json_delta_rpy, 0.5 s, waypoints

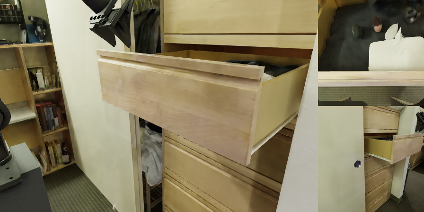R 332 1 241, 74 -1 -67, -1 -100 1, 73. Camera 15 -509 274, 63 70 -35, 74 -67 -2

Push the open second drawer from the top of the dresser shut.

{"arm": {"position": {"x": -1.1, "y": -25.5, "z": -53.3}, "rotation": {"roll": 0.2, "pitch": -14.6, "yaw": 0.0}, "grip": 0.00}}
